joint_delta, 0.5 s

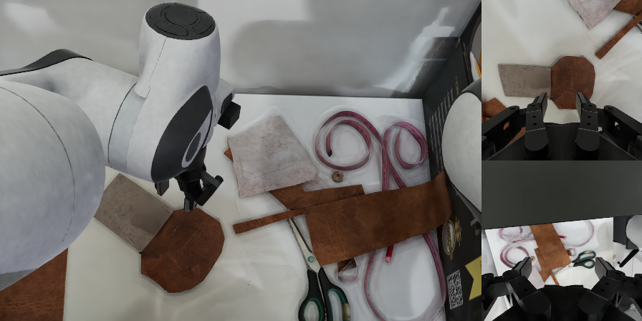R joints -1 -41 -1 -154 0 112 46, 326 -239 302, -2 1 -100, -100 5 2, 85. L joints 7 -9 -24 -153 -2 132 -33, 348 134 133, -19 9 -98, -45 -89 0, 40. Camera 67 13 882, 42 4 -91, 9 -100 0

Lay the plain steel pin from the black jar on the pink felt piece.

done
